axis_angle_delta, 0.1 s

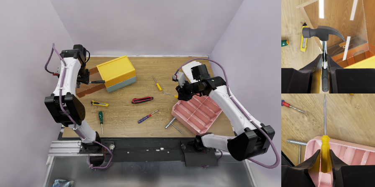R 257 -191 176, 30 48 -82, 83 -55 -2, 17. L 348 375 200, 9 40 -91, 99 9 14, 8. Camera -111 44 854, 50 -1 -87, -1 -100 0

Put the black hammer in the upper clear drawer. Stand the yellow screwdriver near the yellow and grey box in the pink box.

right position: -2.7 -3.9 0.5; rotation: -0.94 0.05 -0.33 5.4; gripper: 0.0
left position: 2.1 1.9 -0.4; rotation: -0.38 -0.66 0.65 2.8; gripper: 0.0
